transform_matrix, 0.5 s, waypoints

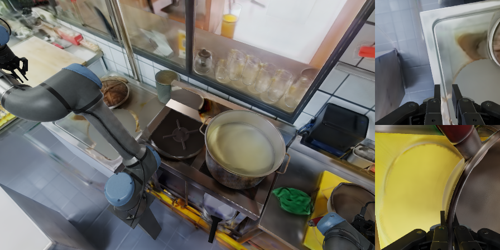R 351 -549 126, 31 -1 -95, 95 -3 31, 5. L 137 1001 353, 0 0 -100, 98 -17 0, 16. Camera -88 -62 1006, 50 31 -81, 53 -85 0
right matrix: 0.034 0.949 0.314 0.351 0.999 -0.034 -0.008 -0.549 0.003 0.314 -0.949 0.126; gripper: 0.005
left matrix: 0.173 0.985 0.000 0.137 0.985 -0.173 -0.005 1.001 -0.005 0.001 -1.000 0.353; gripper: 0.016

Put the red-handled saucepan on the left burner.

right matrix: 0.035 0.952 0.306 0.373 0.999 -0.035 -0.008 -0.432 0.003 0.306 -0.952 0.247; gripper: 0.000
left matrix: 0.173 0.985 -0.001 0.137 0.985 -0.173 -0.006 1.001 -0.006 0.000 -1.000 0.353; gripper: 0.015
